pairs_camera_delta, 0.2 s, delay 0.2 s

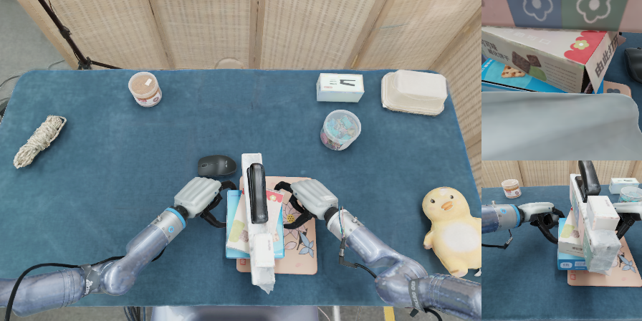R 105 125 792, -82 40 40, -25 -89 37, 77, tips -32 79 130, -43 141 146, -43 71 94, -50 77 71, -59 81 52. L -30 121 787, 68 44 59, 26 -89 37, 75, tips -12 78 135, -2 140 153, 13 75 101, 26 80 83, 41 83 71. Camera 836, -1 -36 -93

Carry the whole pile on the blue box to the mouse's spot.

R: position x=-77 y=-3 z=-5 rotation rx=-0.5 ry=-2.8 rz=-2.6 grip=-4 thumb thumb_x=+0 thumb_y=+0 thumb_z=+0 index index_x=+0 index_y=+0 index_z=+0 | L: position x=-57 y=+5 z=-5 rotation rx=-0.3 ry=-0.2 rz=-2.6 grip=-3 thumb thumb_x=+0 thumb_y=+0 thumb_z=+0 index index_x=+0 index_y=+1 index_z=+0
